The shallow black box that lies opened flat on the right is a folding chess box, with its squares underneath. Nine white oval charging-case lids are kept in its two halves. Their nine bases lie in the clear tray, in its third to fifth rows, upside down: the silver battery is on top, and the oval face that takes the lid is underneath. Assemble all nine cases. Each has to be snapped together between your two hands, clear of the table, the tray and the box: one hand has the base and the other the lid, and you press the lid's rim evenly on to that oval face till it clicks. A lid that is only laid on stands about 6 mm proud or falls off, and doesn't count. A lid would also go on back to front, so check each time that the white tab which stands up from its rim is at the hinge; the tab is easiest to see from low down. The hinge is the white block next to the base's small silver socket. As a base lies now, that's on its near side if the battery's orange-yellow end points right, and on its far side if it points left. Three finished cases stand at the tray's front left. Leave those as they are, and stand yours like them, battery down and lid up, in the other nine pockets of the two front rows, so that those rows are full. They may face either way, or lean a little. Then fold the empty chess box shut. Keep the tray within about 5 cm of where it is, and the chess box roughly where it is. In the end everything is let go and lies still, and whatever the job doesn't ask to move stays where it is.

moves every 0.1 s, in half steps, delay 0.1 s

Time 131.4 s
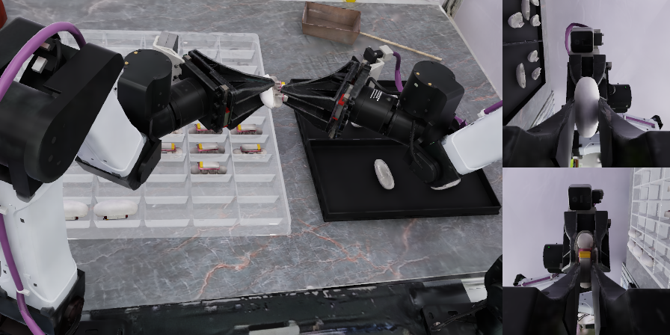C550 R532636394409502541501600498012 L527637397575501566500400502023

R502502502 L498504502
R502504502 L498504502
R502504502 L498504502
R502502502498502498524 L498504502
R502502502498502498524 L500504502
R502504502498502498522
R497504495 L504502499
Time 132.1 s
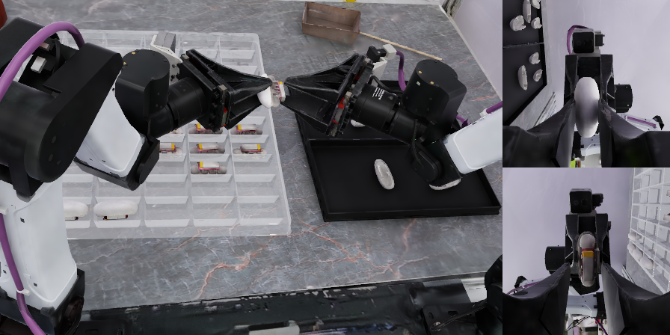C550 R533635396410502543501600498034 L526637397574501567501400501023

R494510490 L507500497
R494508490 L507498497
R495506493 L504498499
R508504500 L489500502498504500490
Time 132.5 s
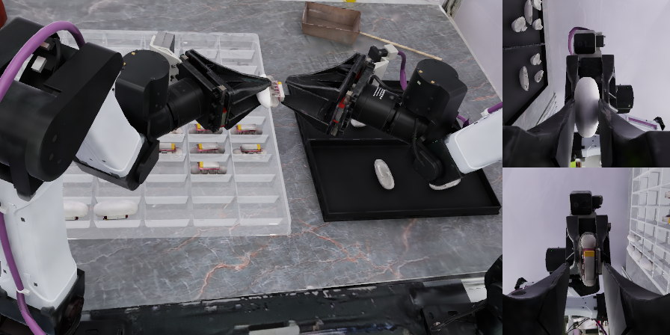C550 R534636396410502543502600498035 L526637397574501567501400501023

R519502508 L479500504500504502490
R532506511508488491500 L462506496508514512490
R543510511514480485500 L451512489514522521490
R543514501522470476508 L448518474522532531490
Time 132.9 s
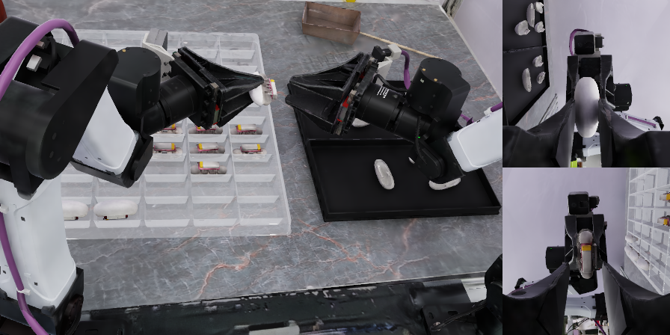C550 R537637398410505543504600497035 L522638399574502567503400500023

R533512491529460471508 L453518463527540537490
R524512483534454466506 L458512456530546539490
R525518479532452464500 L461504455535548538490
R529526478531452462509 L460500457537550539490
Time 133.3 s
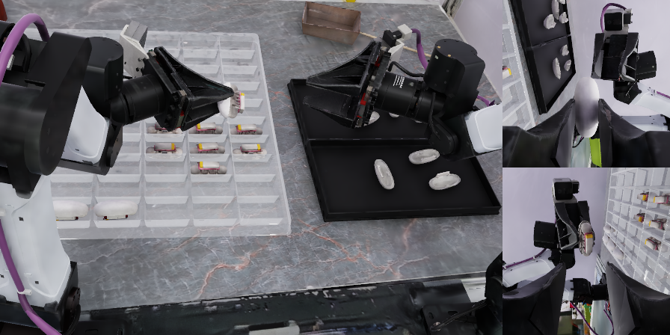C550 R543639400406512533516598511042 L512643397581509558518402491023

R534530475529452461509 L457506454536550541490
R537534473527452461507 L455512451532550540490
R537536471525452460500 L452514449530550539490
R539536470525452462509 L453518445529550537490
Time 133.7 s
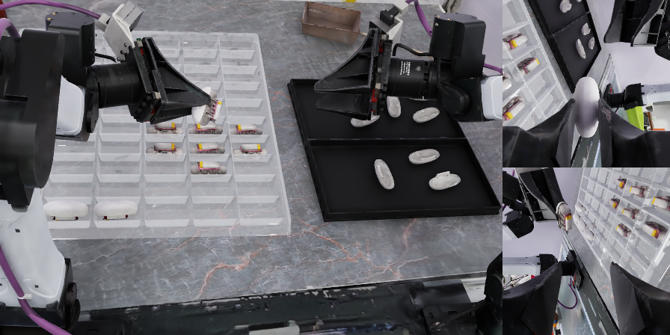C550 R546641400405524520529591528050 L505644395587516547532409472023

R542538468523452462508 L452520440527550537490
R544544469520454463506 L451520434525550534490
R544550469516454463500 L448524429523550534490
R546550469514456462509 L446526429521550533490
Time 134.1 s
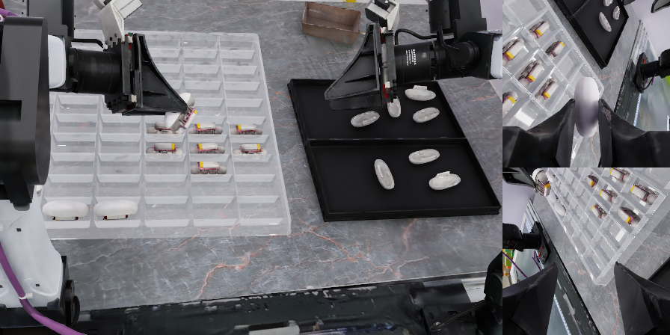C550 R551642400409540508538578550058 L497646393589528536543424452023

R547546473517458461509 L443524424521550535490
R548544476519458459507 L442520426523550536490
R548542476519460459500 L444516427523548536490
R547542480519460459510 L446514429521546535490
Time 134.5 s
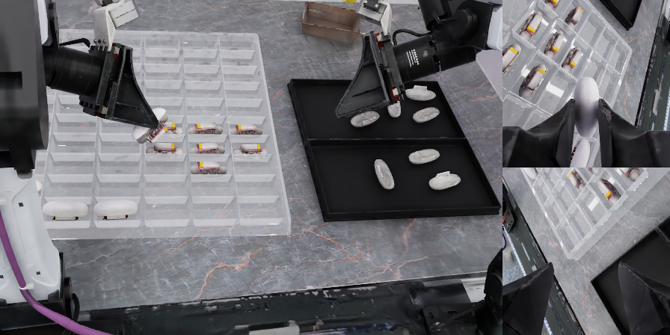C550 R557647399417555498541563566066 L488651389588541524546441434023

R547540480519460461510 L449512434519544533490
R543538481519458461507 L447510441519542533490
R541536482519458459500 L448508448519542533490
R540536484521458460500 L447508452519540533490
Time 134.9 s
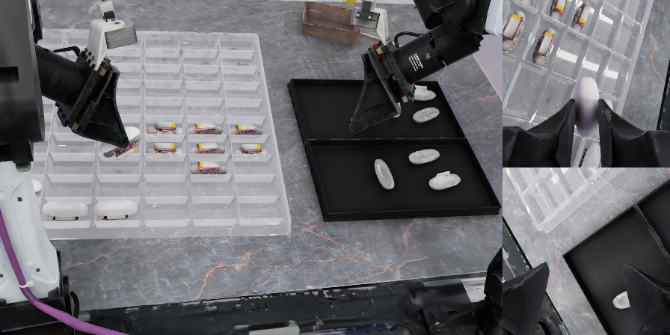C550 R564650398430571494539545580076 L479655383582556514541461418023

R542534487521460460500 L447506454519538533490
R544534487521460460500 L445502453522538531490
R543532491521460460500 L445498453524538532490
R543528491521460460500 L451500451522538531490
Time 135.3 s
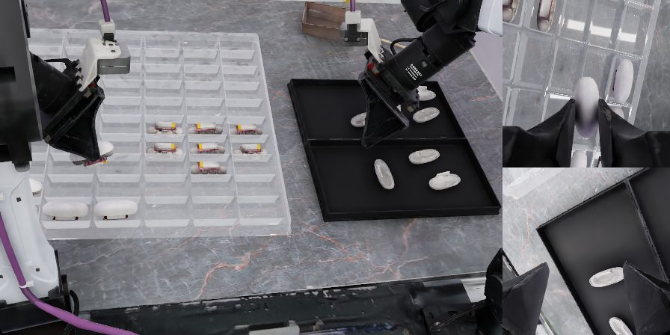C550 R570655397448585493528525593076 L469660380570571508530482406023

R543526491523462460500 L459510446520536531490
R545526489523462460500 L476518452511530523490
R548526488523462460500 L488522463509522516490
R550526486523462460500 L497510477505514507490
